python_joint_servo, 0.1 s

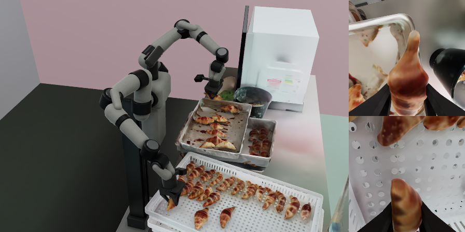R joints -92 98 -97 -82 3 -14 -58, 301 -569 245, 17 -8 -98, 96 -20 18, 25. L joints -123 45 -101 -100 6 -66 -78, 326 132 339, -3 30 -95, 27 92 28, 36. Torso joints 707. Base. Camera 563 -1493 1318, -22 79 -56, 96 27 0
right.servo_j([-1.601, 1.713, -1.685, -1.439, 0.055, -0.248, -1.011])
right.gripper.move(0.025)
left.servo_j([-2.147, 0.782, -1.761, -1.748, 0.110, -1.155, -1.368])
left.gripper.move(0.036)
torso.move(0.707)
base.move(0.000, 0.000, 0.000)

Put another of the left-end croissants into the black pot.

right.servo_j([-1.595, 1.713, -1.690, -1.439, 0.055, -0.248, -0.999])
right.gripper.move(0.023)
left.gripper.move(0.035)
